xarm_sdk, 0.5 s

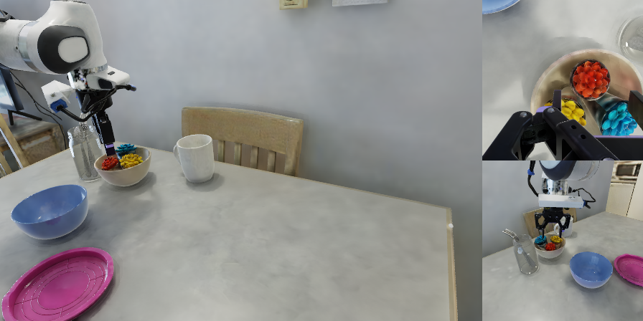R 748 231 122, 4 12 -99, 48 87 13, 68. Camera 283 -465 431, 76 46 -45, 49 -87 -8
arm.set_servo_cartesian([747.7, 230.8, 122.0, 172.7, -1.5, 151.6])
arm.set_gripper_position(659)

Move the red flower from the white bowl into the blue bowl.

arm.set_servo_cartesian([752.0, 239.0, 70.9, 171.9, -1.1, 152.1])
